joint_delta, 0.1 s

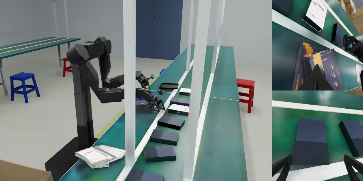R joints -31 -8 19 -62 13 -28 47, 614 -104 101, 78 -25 -58, -15 -96 22, 99. L joints 4 -2 6 110 40 18 -68, 435 179 139, 70 -42 -58, 11 -73 67, 0. Camera 993 -1665 832, -32 88 -34, 94 34 0

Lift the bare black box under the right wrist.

R463478500589488486471500 L513500502490518512482500
